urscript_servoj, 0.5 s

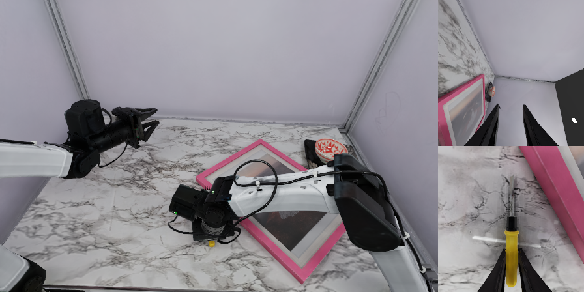R joints 72 130 98 -49 17 60, 195 24 14, 34 4 -94, 17 -99 1, 19. L joints -18 86 42 39 20 -95, 405 199 247, 77 -63 -6, 12 4 99, 37. Camera -167 24 640, 76 -2 -65, 1 -100 4
servoj([1.2546, 2.2690, 1.7062, -0.8583, 0.2959, 1.0543]) # right
rq_move(202) # right
servoj([-0.3165, 1.4961, 0.7313, 0.6835, 0.3574, -1.6624]) # left
rq_move(153) # left

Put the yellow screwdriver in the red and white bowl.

servoj([1.2542, 2.2686, 1.7124, -0.8565, 0.2968, 1.0539]) # right
rq_move(227) # right
rq_move(150) # left
